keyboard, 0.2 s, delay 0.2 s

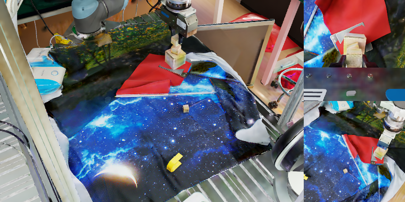R 94 786 1011, 0 100 0, -62 0 78, 30. Camera 930, 0 75 66, 100 0 0

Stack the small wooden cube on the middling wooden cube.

> f6 s1 x30
